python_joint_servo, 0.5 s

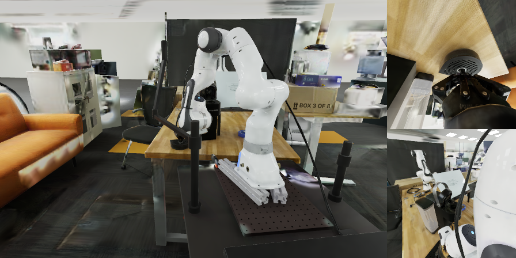R joints 29 38 5 -142 8 210 -9, 475 296 41, 44 26 -86, -52 85 -1, 0. Camera -837 387 556, 94 -12 -32, -13 -99 0
arm.servo_j([0.500, 0.657, 0.089, -2.473, 0.140, 3.669, -0.161])
arm.gripper.move(0.000)

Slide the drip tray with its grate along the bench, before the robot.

arm.servo_j([0.410, 0.568, 0.098, -2.675, 0.106, 3.676, -0.129])
